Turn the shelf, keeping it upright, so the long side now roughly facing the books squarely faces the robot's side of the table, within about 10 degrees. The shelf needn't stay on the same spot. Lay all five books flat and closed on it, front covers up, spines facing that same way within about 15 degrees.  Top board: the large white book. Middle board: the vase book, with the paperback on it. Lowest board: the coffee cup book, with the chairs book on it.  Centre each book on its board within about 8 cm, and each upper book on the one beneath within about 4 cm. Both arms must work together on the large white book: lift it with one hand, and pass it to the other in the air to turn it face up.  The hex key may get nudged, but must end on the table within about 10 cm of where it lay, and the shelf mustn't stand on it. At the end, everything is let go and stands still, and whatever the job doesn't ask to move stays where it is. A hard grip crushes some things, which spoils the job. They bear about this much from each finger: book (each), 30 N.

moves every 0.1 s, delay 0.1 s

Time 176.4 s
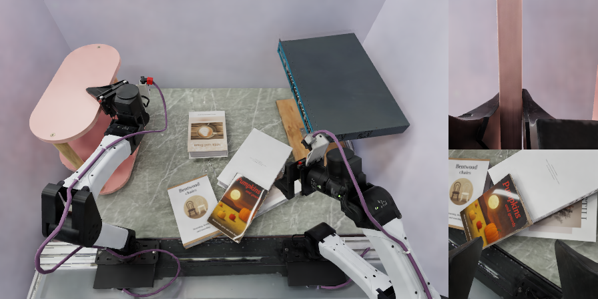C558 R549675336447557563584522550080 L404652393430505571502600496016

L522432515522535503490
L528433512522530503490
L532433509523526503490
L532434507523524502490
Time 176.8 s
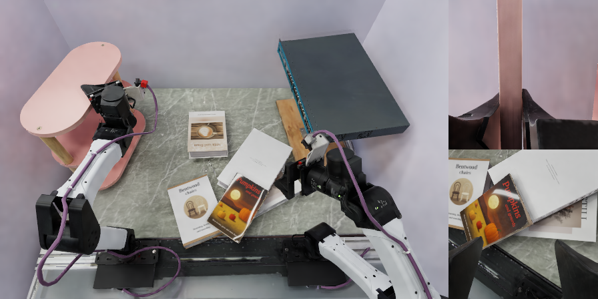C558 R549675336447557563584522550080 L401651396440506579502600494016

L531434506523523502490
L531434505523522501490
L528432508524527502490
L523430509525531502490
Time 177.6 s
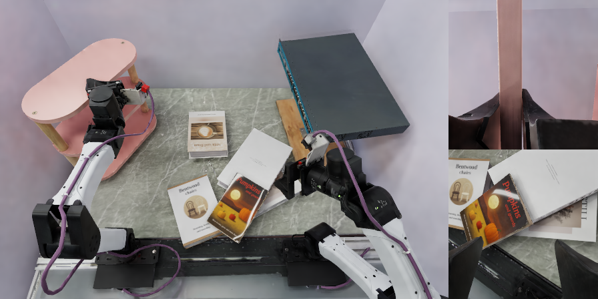C558 R549675336447557563584522550080 L404650401464508593502600492016

L512427500528518505490
L514427499528515505490
L516427497528512505490
L516427496528510505490
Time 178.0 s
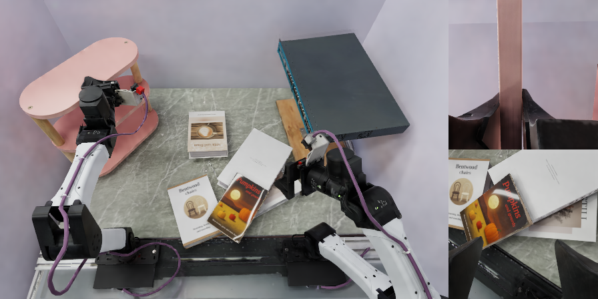C558 R549675336447557563584522550080 L402650403473509596502600492016

L515427495528510504490
L514427495528509504490
L513427495528509504490
L511428494528507504490
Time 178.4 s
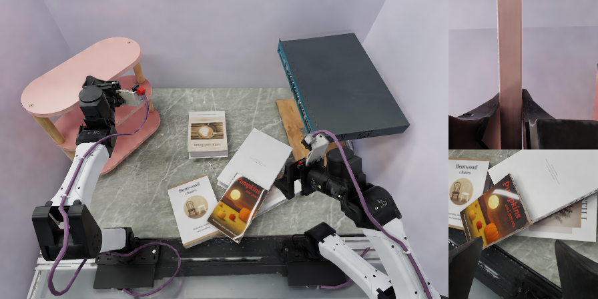C558 R549675336447557563584522550080 L404650403476509597502600492016

L506427497528510504490
L501427495528507504490
L497428494528504504490
L493428492528499504490
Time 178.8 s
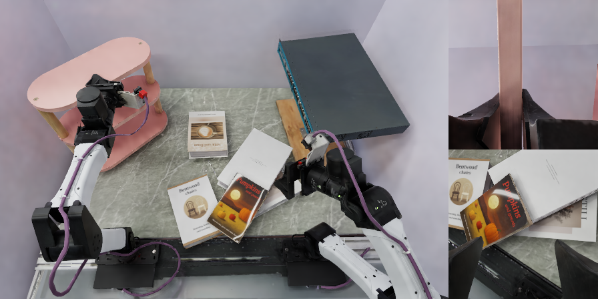C558 R549675336447557563584522550080 L408650405489509599502600491016

L491428491528496503490
L489427490528494503490
L489427490528494503490
L489428490528494503490
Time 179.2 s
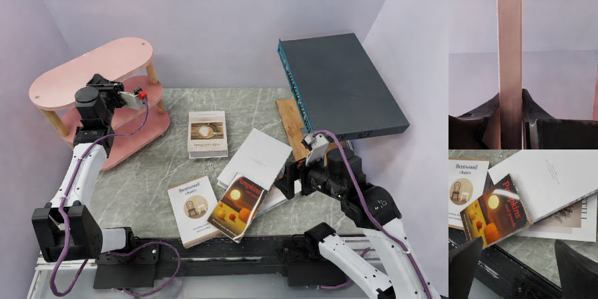C558 R549675336447557563584522550080 L409650405492509599502600491016

L489428490528494503490
L490428490528494503490
L489428496528500505490
L489428501528507506490
L491429507528513508490
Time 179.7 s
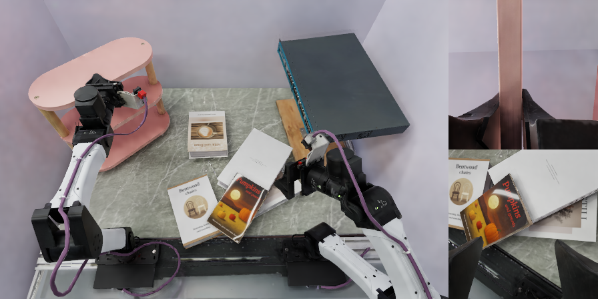C558 R549675336447557563584522550080 L408650405493510599503599490016

L494429512528517509490
L500432518528520510490
L505433523528522511490
L510435525529525512490
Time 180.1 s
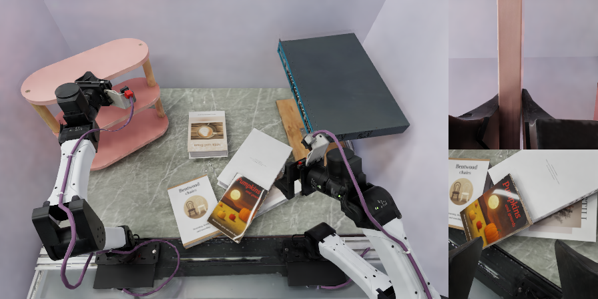C558 R549675336447557563584522550080 L402649407503511599505599488016

L514436526529526513490
L517438526528528513490
L519440526528529513490
L520442525528529513490
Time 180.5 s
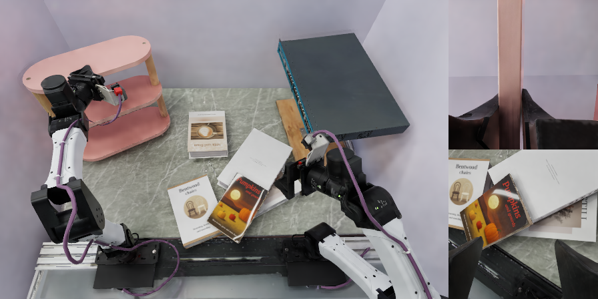C558 R549675336447557563584522550080 L400650414520512597506599487016

L520443523527529513490
L519442514528523512490
L517442506528517512490
L515452499526512511490
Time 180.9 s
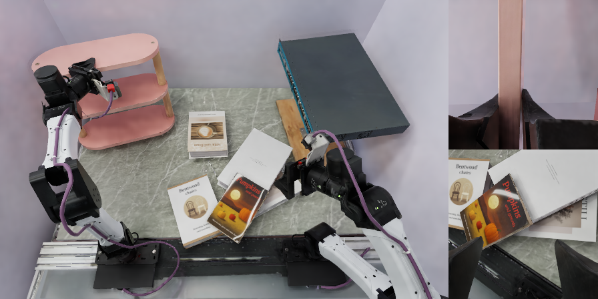C558 R549675336447557563584522550080 L402650422539510592505599487016

L512461498524509509490
L509471499522507508490
L507481500520506507490
L506481500520505507490
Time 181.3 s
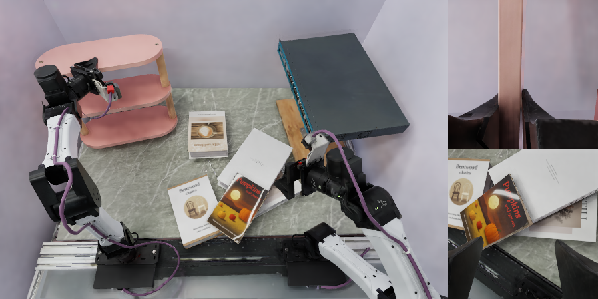C558 R549675336447557563584522550080 L404650422543510590505599487016

L506488500519505507490
L505494501517505506490
L504499501516504506490
L503499501515503505490
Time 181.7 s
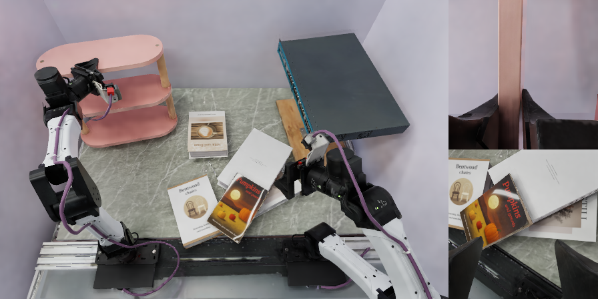C558 R549675336447557563584522550080 L404650422545508589504599489016

L503502502513503505490
L502504502512502504490
L501507502511502504490
L501510502510502504490
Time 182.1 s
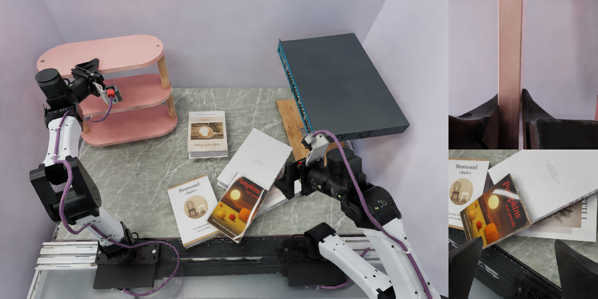C558 R549675336447557563584522550080 L405651421546506589503600491016

L501513502509501503490
L501515503508501503490
L501515503508501503490
L500515503507501502490
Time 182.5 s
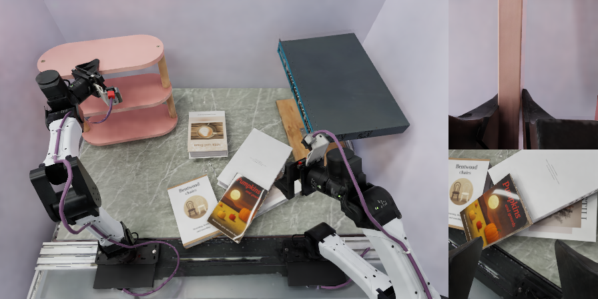C558 R549675336447557563584522550080 L405651421546505589503600493016

L500515503507501502490
L500515503507501502490
L500515503506500502490
L500515503506500502490
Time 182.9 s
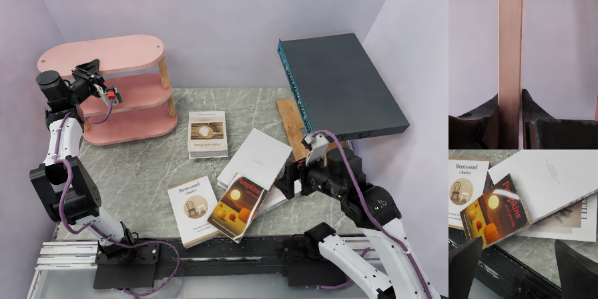C558 R549675336447557563584522550080 L405651421547505588503600493016

L500514504506500502490
L499513504505500502490
L499512504504499502490
L498511504504499502490
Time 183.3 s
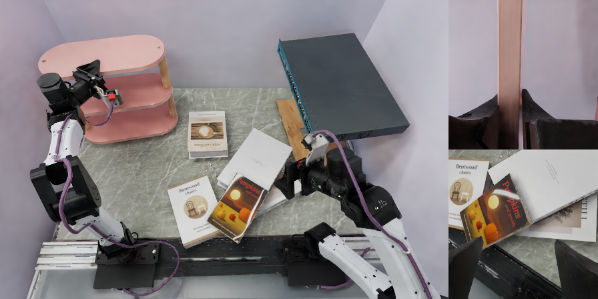C558 R549675336447557563584522550080 L405651421547503588502600496016

L498510505503499501490
L498509505
L498508505
L497507505
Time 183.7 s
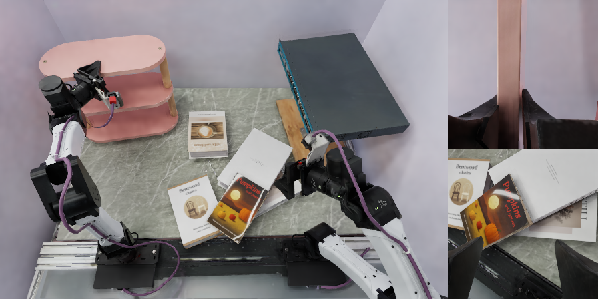C558 R549675336447557563584522550080 L406652421548501588501600499016

L497507505
L497507505
L497506505
L497506504
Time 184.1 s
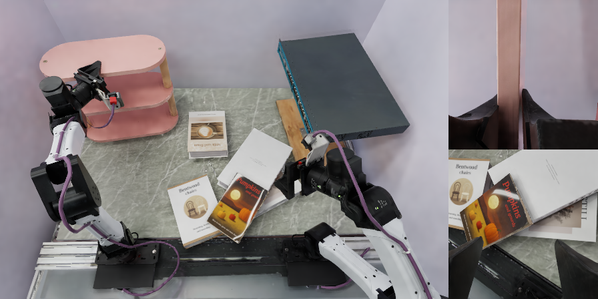C558 R549675336447557563584522550080 L406652421548500588500600500016

L497505503
L497505502
L497505502
L497505502
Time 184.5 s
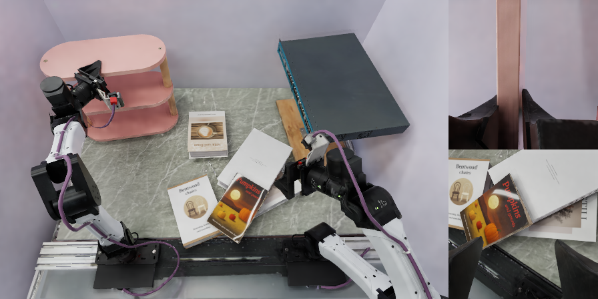C558 R549675336447557563584522550080 L406652421548499587500600501016

L497505502
L497505501
L497505501
L497505501
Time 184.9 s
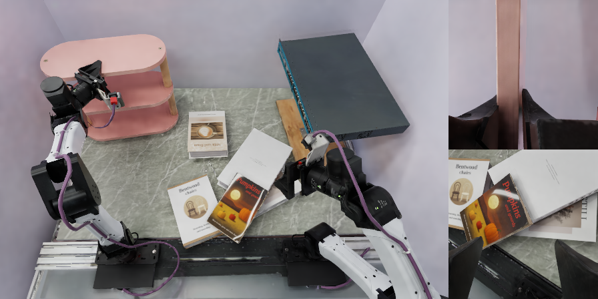C558 R549675336447557563584522550080 L406652422548499587500600501016

L497504501
L497504501
L497504501
L497504501
L498504501
L498504501
L498504501
L498504501
L498504501499499500524
L498504501499499500524
L498504500498499499522
L501513499493502495500
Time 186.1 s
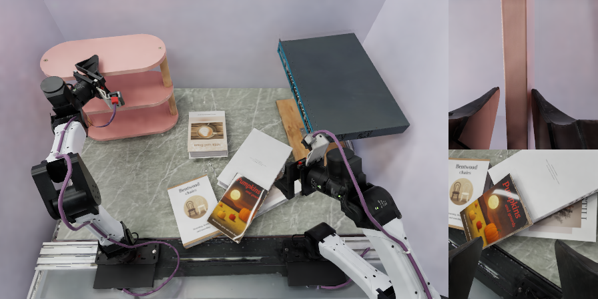C558 R549675336447557563584522550080 L405650422546496589495600507039

L502514499492502494500
L502514499492502494500
L503514499492503494500
L501513501493498494500
L500512503493493494500
L499510505494489495500
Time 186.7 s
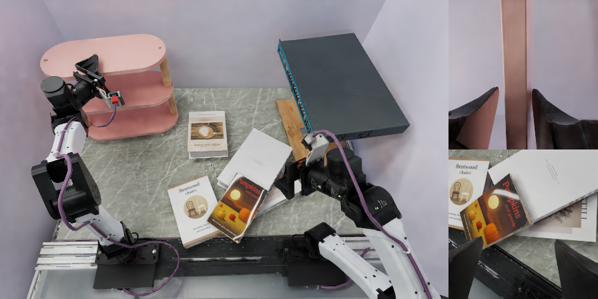C558 R549675336447557563584522550080 L404650422545497589496600506040

L498508506495486496500
L500509503495490496460
L503509500496495497460
L506506498497499498474
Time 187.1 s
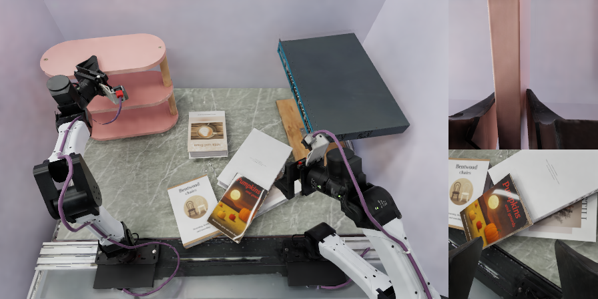C558 R549675336447557563584522550080 L402652424533499594499600502021

L506498496500500500485
L506498496500500501485
L506498495500501501485
L506498495
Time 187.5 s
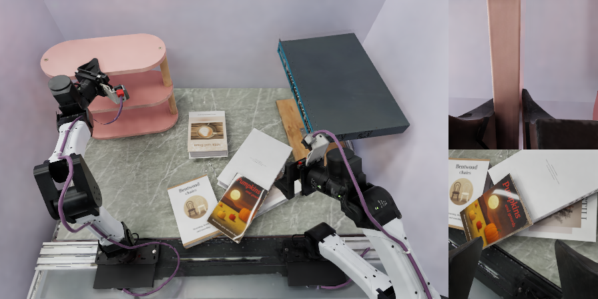C558 R549675336447557563584522550080 L402653425531500595500600500016

L506498495
L507480495504501502490
L507463494507501504490
L507446493511502505490
L507429492515502506490
L507429492516502506490
L509425489518506506490
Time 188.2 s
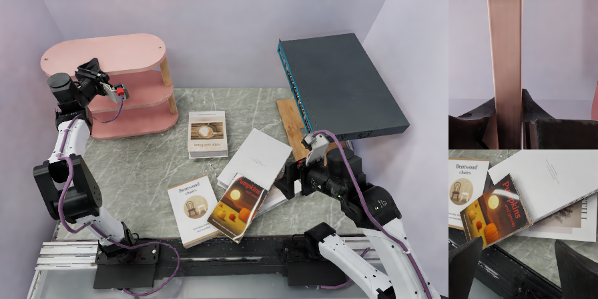C558 R549675336447557563584522550080 L402653425530503595500600497016

L509424489519507506490
L510425488520507506490
L512425488521507506490
L512426487521507506490
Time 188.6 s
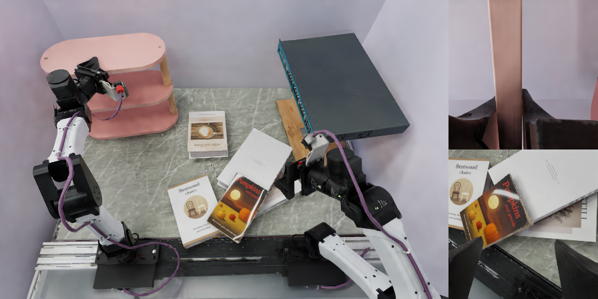C558 R549675336447557563584522550080 L402652426530505595500600495016

L512426487521507506490
L512426486521507506490
L512427487521507506490
L512428487521506507490
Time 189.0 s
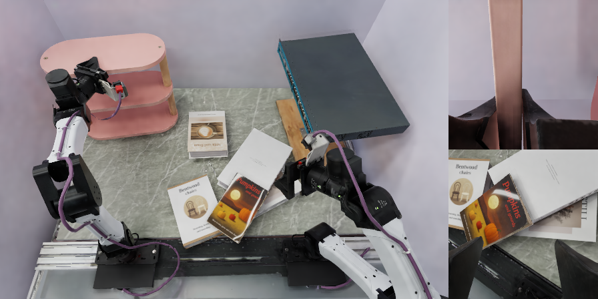C558 R549675336447557563584522550080 L401652426531506595500600494016

L512429488522505507490
L513425487524508508490
L512427487525507509490
L510428488525506510490
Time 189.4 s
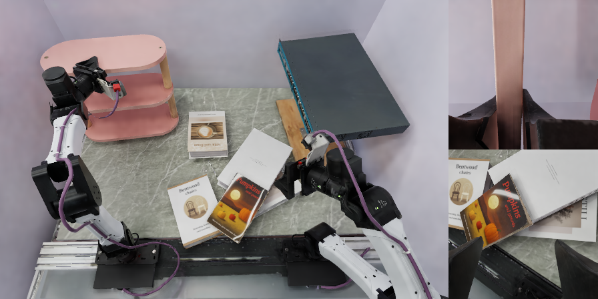C558 R549675336447557563584522550080 L402651425535508593503600491016

L509430489526504511490
L509432488526507511490
L510435487525512512490
L510435487525511512490
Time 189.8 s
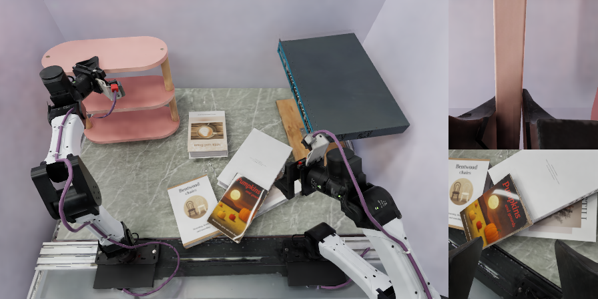C558 R549675336447557563584522550080 L403651424539508592505599490016

L511435489526509512490
L510446493525505511490
L507455495523503511490
L507465496522503510490
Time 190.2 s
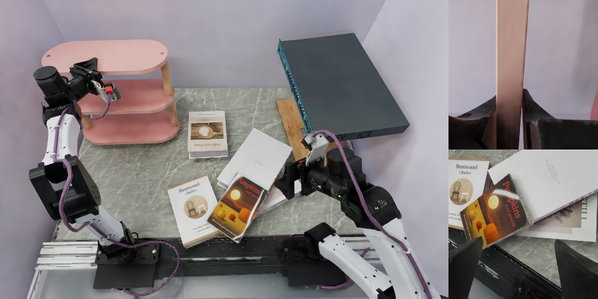C558 R549675336447557563584522550080 L403650422545508589506599488017

L507475496520503509490
L507482497518503509490
L506488497517502508490
L506493498515502508490
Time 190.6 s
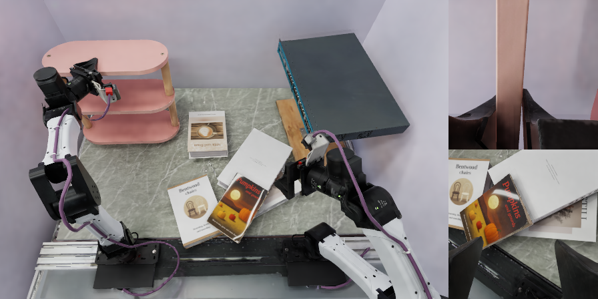C558 R549675336447557563584522550080 L403651422546507589505599490017

L505493498515501508490
L505496498513501507490
L504499499512500507490
L504502499511500507490
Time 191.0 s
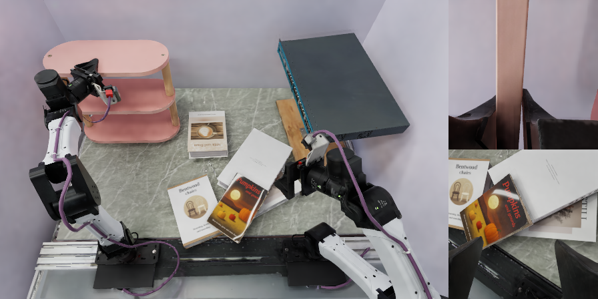C558 R549675336447557563584522550080 L404651422547505588505600492017

L503504500510500506490
L503507500509499506490
L503510501508499506490
L503510501507499506490
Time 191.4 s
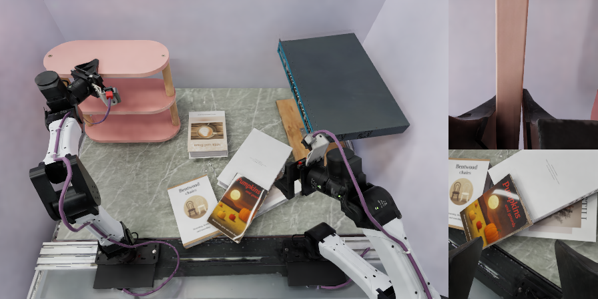C558 R549675336447557563584522550080 L404651421548503588505600493017

L502509501507499505490
L502509501506498505490
L502509501507498505490
L502509501506498505490
L502509501506498505490
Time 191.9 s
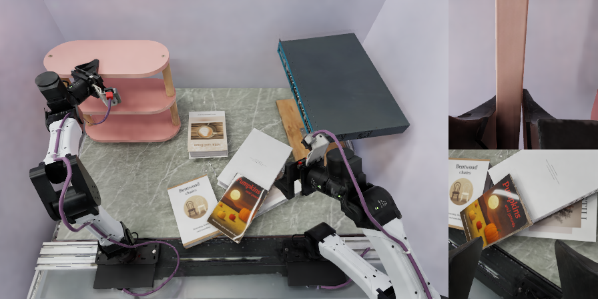C558 R549675336447557563584522550080 L404651421548503588505600494017

L502508502506498505490
L501508503505498505490
L500507504504498504490
L500506505502499503490
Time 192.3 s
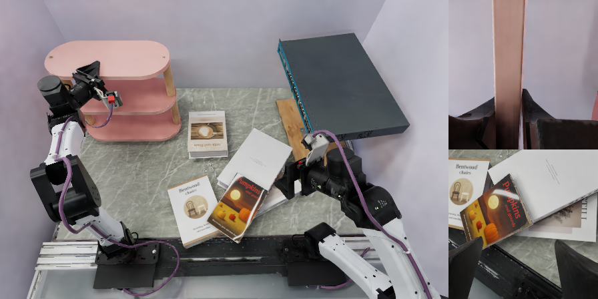C558 R549675336447557563584522550080 L405652420548500588503600498016

L499505505
L498504504
L497504504
L497504503
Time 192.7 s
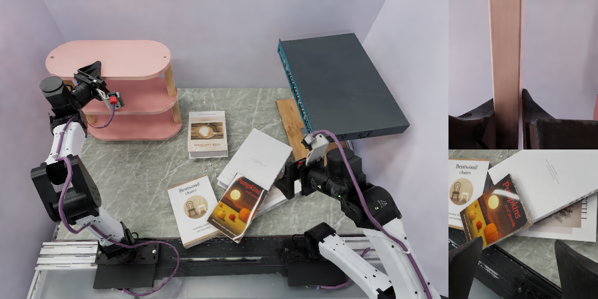C558 R549675336447557563584522550080 L406652421548500588501600499016

L497504503
L497503503
L497503503
L497503503
L497503503
L497503502
L498503502
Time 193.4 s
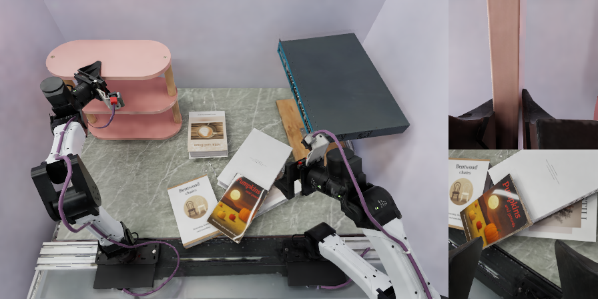C558 R549675336447557563584522550080 L406652421548500588501600500016

L498502501
L498502501
L498502501
L498502501
L498502501
L498502500
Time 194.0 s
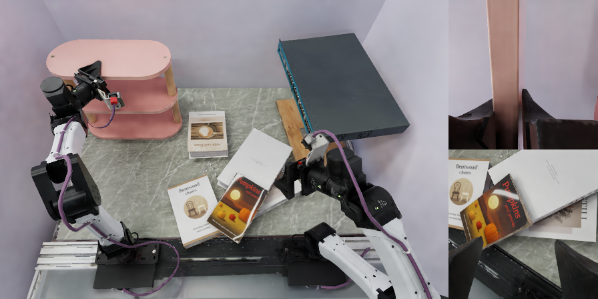C558 R549675336447557563584522550080 L406653421548499588500600501016

L498502500
L498502500
L498502500
L498502500
L498502500
L498502500499499500535
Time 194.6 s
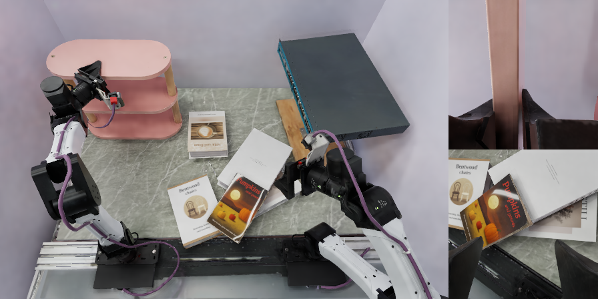C558 R549675336447557563584522550080 L406653421548500588500600500016

L498502500499499500535
L498502500499499499531
L499516499493500494500
L499517499492500493500
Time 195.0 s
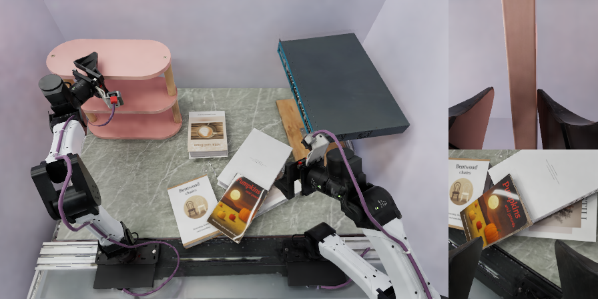C558 R549675336447557563584522550080 L405649422548497588494600507050

L499517499493500493500
L499517499493500494500
L500517484493500494500
L500517469493500495500
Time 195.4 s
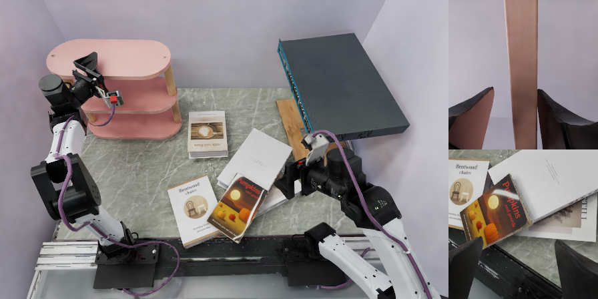C558 R549675336447557563584522550080 L405649422547497588495600506050

L502515464493501496500
L503507457495502497500
L505505455496504497500
L508512459494505497500
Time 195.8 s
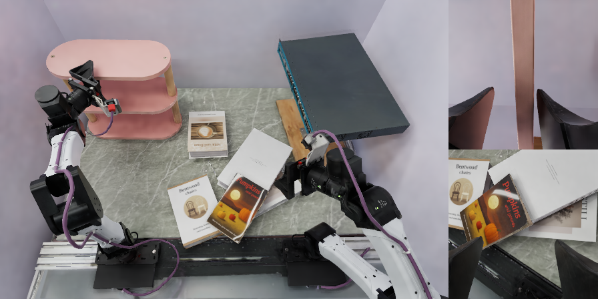C558 R549675336447557563584522550080 L404649412543497590496600506050

L517521462488506492500
L527528466482507488500
L529530471481507487500
L532536471478507484500
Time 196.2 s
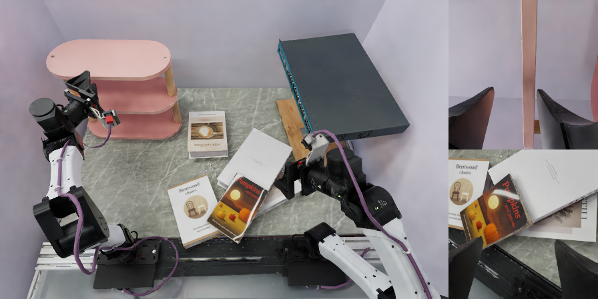C558 R549675336447557563584522550080 L406649400542498591498600503050

L534544472474507482500
L531547477474507482500
L533547476472506482500
L534548475470505481500
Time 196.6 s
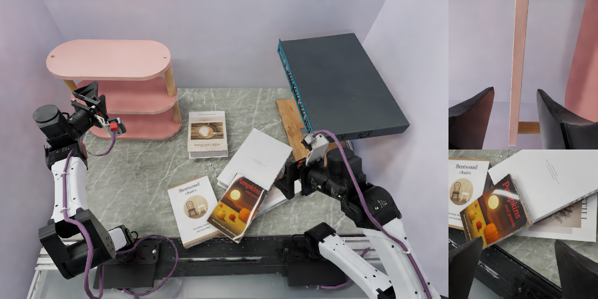C558 R549675336447557563584522550080 L413652393545505589507599491050

L538553473467505479500
L539554471465504479500
L538555472464503479500
L538555472463502479500
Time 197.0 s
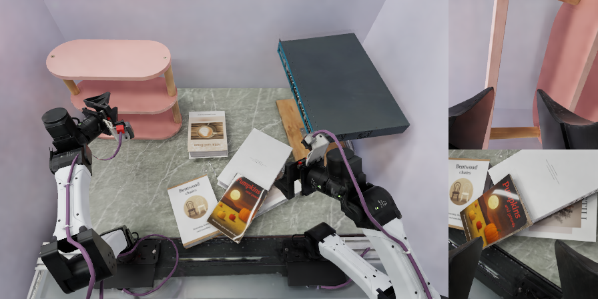C558 R549675336447557563584522550080 L422658387549515586519594472050

L538553472463502480500
L538550471463502480500
L538547470464502481500
L538543469465502481500
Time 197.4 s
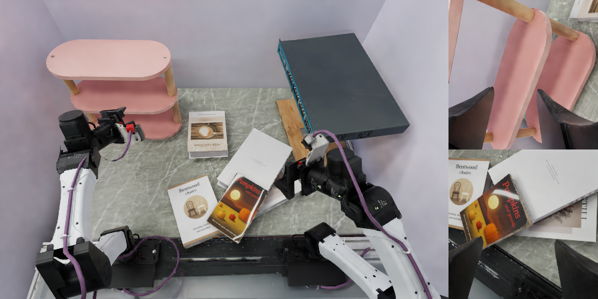C558 R549675336447557563584522550080 L432669381553530580532580449050

L538538468466502482500
L538535467467502482500
L538534467467502482500
L538533468467502481500
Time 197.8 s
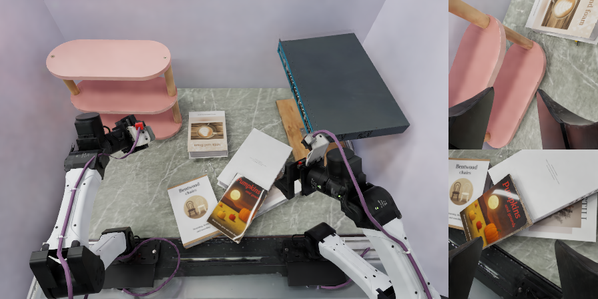C558 R549675336447557563584522550080 L442678375558541570541559431050

L538534468466502482500
L538536468465503482500
L538539467464503483500
L537539466463503483500
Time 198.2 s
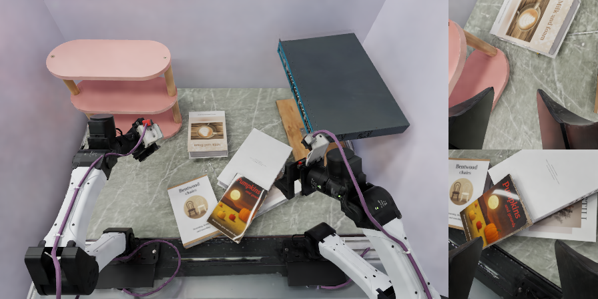C558 R549675336447557563584522550080 L452683370565547560547537420050

L538539464463503484500
L538538463462503484500
L539537461462504484500
L539535461462504484500
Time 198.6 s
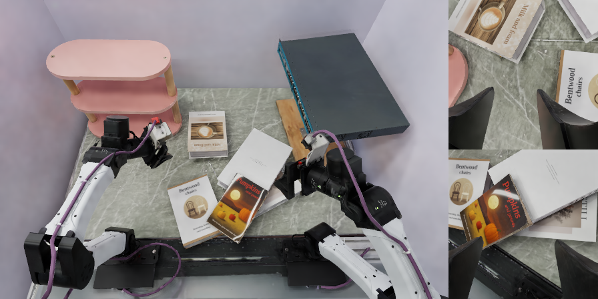C558 R549675336447557563584522550080 L461691365571552547550511414050

L539533460462505483500
L540530461464505483500
L539527462465505482500
L539524462466505482500
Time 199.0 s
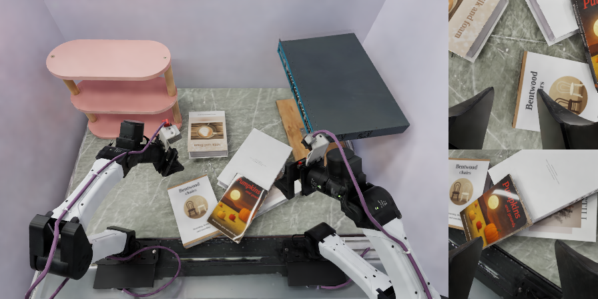C558 R549675336447557563584522550080 L470700358577555532549481415050

L538521463466505482500
L538520464466505482500
L538518464466506482500
L537517465466506482500
